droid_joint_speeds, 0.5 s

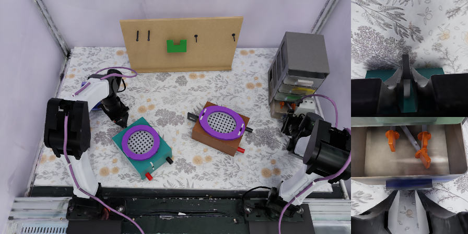R joints -26 97 22 45 -15 -8, 349 -426 25, 87 -13 -48, -15 -99 -1, 24. L joints -8 109 75 -53 -2 -49, 328 246 46, 5 4 -100, 67 -74 1, 10. Camera -173 12 972, 50 2 -87, 1 -100 -2

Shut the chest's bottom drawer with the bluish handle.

[0.05, 0.18, 0.21, -0.01, 0.03, 0.03, 0.71, 0.00, 0.00, 0.00, 0.00, 0.00, 0.00, 1.00]
